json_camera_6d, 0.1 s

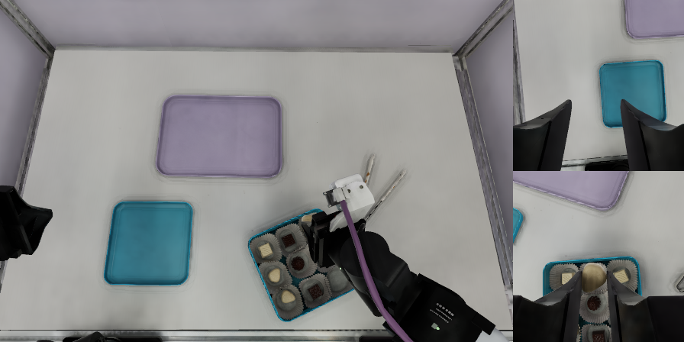R 101 92 586, -38 -53 76, 92 -29 26, 25. L -343 60 489, 7 -50 86, 100 8 -3, 50. Camera 760, 0 -32 -95
{"right": {"position": [0.101, 0.092, 0.586], "rotation": [-0.085, -0.795, -0.601, 0.920, -0.295, 0.259], "gripper": 0.025}, "left": {"position": [-0.343, 0.060, 0.489], "rotation": [0.056, -0.860, -0.507, 0.996, 0.082, -0.030], "gripper": 0.050}}

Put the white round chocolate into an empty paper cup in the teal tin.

{"right": {"position": [0.128, 0.125, 0.604], "rotation": [-0.061, -0.804, -0.592, 0.930, -0.261, 0.258], "gripper": 0.008}, "left": {"position": [-0.343, 0.060, 0.489], "rotation": [0.055, -0.861, -0.506, 0.996, 0.082, -0.030], "gripper": 0.050}}
